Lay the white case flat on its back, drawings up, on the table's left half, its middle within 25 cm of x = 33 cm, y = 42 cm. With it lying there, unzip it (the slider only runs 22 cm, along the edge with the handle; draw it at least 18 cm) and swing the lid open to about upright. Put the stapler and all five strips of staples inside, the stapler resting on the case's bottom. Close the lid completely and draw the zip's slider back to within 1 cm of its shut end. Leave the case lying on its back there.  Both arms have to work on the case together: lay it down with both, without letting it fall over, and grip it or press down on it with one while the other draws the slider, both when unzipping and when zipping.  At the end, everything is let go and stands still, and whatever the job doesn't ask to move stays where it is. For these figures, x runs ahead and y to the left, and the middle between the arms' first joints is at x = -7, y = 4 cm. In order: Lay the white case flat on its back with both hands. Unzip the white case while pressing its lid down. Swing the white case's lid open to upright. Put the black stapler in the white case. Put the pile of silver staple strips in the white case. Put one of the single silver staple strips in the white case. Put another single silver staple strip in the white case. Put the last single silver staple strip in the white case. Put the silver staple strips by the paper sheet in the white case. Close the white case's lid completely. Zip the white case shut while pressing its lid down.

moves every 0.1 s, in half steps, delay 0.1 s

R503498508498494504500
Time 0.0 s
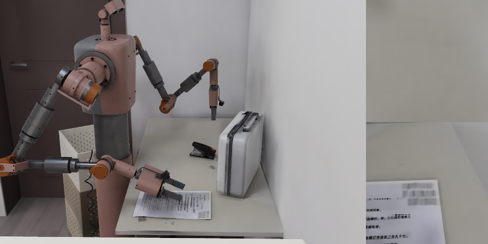C522 R502710587593536490489500401078e350684590 L544708789503600499489499401078e483689803

R504498516497490508500 L496504498
R509492529495482513500 L496504498
R512490539494476517500
R514488541494474519500
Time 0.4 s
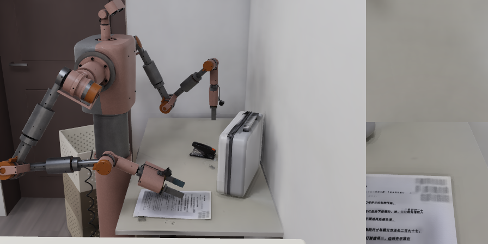C522 R503710591590544498500497400078e355685581 L544708789503600499489499401078e484689803

R516488543494474519500
R516486543494472517494
R516486541494472517494
R516488539492474519500e595528466
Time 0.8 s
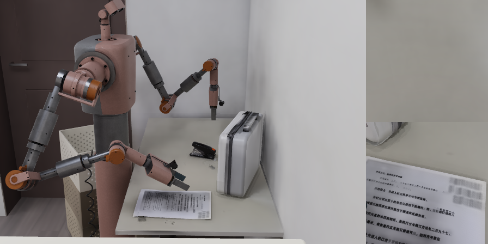C522 R506708601581556514520495402074e370689567 L544708789503600499489499401078e483689803

R516486541494476519500e602530480
R518484542496476517500
R518486540494474517500
R518486538494474517494
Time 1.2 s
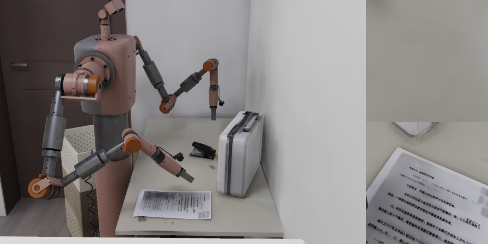C522 R508706611568568527540495409073e391694560 L544708789503600499489499401078e483689803

R518482538494474517494
R518470534493478515495
R519460532493480511500
R519444528492480505495
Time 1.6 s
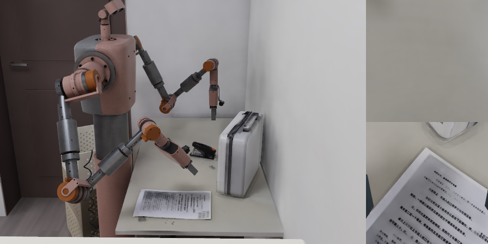C522 R510702619554577534557497418067e416695559 L544708789503600499489499401078e483689803

R520432522492482503495
R522416516494486499494
R520404516493486495495
R524398514493488491494
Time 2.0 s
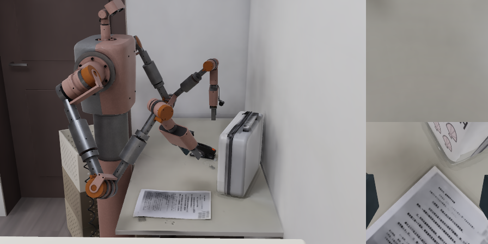C522 R513687623547580537568494427060e440691561 L544708789503600499489499401078e483689803

R529394513493490489495
R538404520491488487494
R547414527491486487495
R558430534491486487494
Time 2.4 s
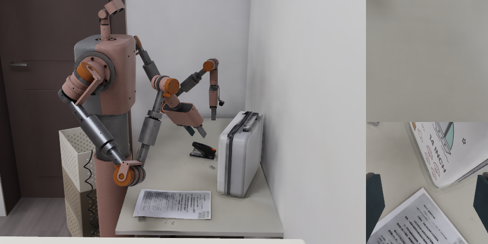C522 R519667627550579537573484434053e463680565 L544708789503600499489499401078e483689803

R566442540491486487495
R564462540493488489495
R562476538493490491500e536480539
R560482536493490491500e531486543
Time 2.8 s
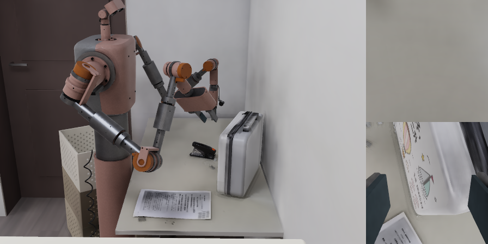C522 R531656636552577538579473444046e476671571 L544708789503600499489499401078e483689803

R537488524497496494500
R537492524498496496500
R553490531493492493500
R560490536493492491500e522488540
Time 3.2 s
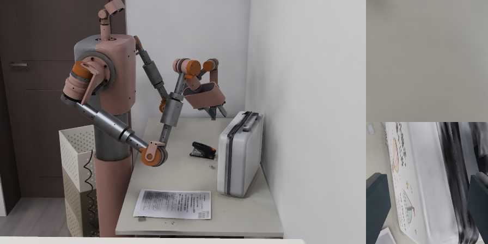C522 R541654642554575538581467451045e481668577 L544708789503600499489499401078e483689803

R541494524495494494500e512500541
R541492526498494496493
R556488533495492492493
R558488532495492492500
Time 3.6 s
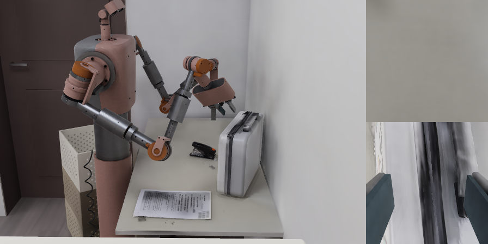C522 R551652649555574539582461458041e484666584 L544708789503600499489499401078e483689803

R541494524495496494500e510496541
R532496519495496494500e507502546
R530494521
R530496517498498498500
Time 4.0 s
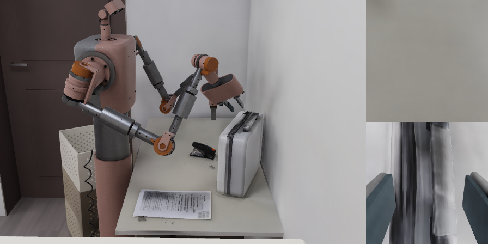C522 R558650654557573539582455464040e487664590 L544708789503600499489499401078e483689803

R523496512498496496500
R519496508e501504530
R517498506498500498500e500506536
R511498507
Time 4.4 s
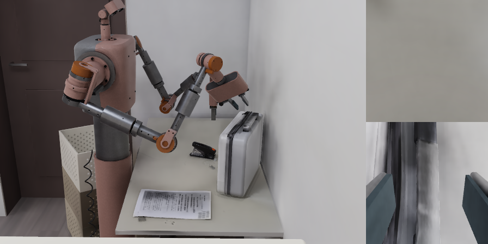C522 R564649657557571540582453467040e488663594 L544708789503600499489499401078e483689803

R508500503
R510500503500500498500
R513500505e500502520
R515498505498500498500e500502524
